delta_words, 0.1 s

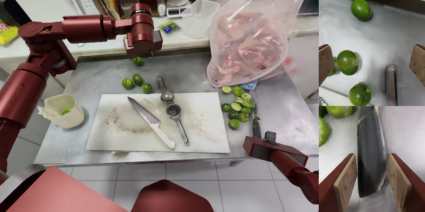R 329 584 202, 19 76 62, 95 0 -30, 28. L -109 452 573, -14 87 48, 96 0 28, 71. Base. Head 25 58. Camera 611, -7 84 54, 100 9 0

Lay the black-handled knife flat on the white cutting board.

R left 2 up 5 near 28 tipnear 1 close 28 L right 0 tipaway 0 open 1 B500500499 E500500
